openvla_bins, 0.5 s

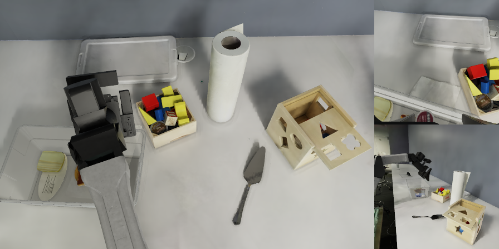R -185 7 708, -20 -29 94, 98 -16 15, 74. Camera 780, -1 -51 -86

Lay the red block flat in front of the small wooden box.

182 80 180 167 112 112 190
